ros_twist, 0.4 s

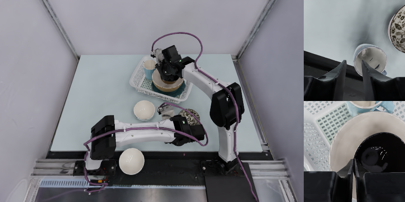R 458 -27 145, 52 40 -76, 65 -76 5, 3. L 139 -52 118, 55 15 -82, 36 -93 6, 29. Camera -119 13 856, 51 2 -86, 1 -100 -2

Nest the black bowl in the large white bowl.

right_twist: {linear: {x: -0.001, y: 0.001, z: -0.026}, angular: {x: 0.00, y: 0.00, z: 0.01}}
right_gripper: {position: 0.000}
left_twist: {linear: {x: 0.001, y: -0.001, z: -0.026}, angular: {x: 0.00, y: 0.00, z: 0.00}}
left_gripper: {position: 0.030}
